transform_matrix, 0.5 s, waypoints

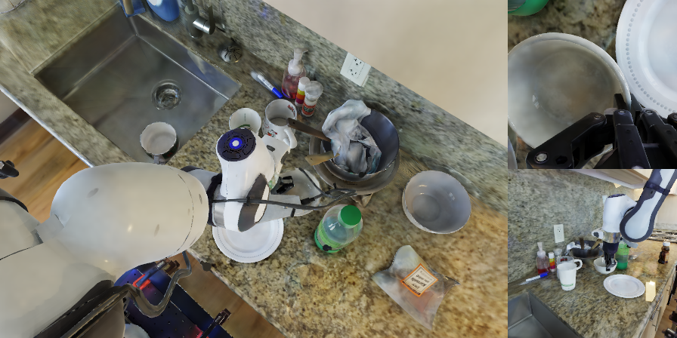R 520 -34 62, 18 -17 -97, -74 63 -24, 7. Camera 281 -167 933, 28 23 -93, 64 -77 0
matrix: -0.647 -0.742 0.176 0.520 -0.762 0.626 -0.165 -0.034 0.012 -0.241 -0.970 0.062; gripper: 0.007

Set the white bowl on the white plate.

matrix: -0.645 -0.742 0.182 0.511 -0.764 0.625 -0.159 -0.029 0.004 -0.242 -0.970 0.082; gripper: 0.000
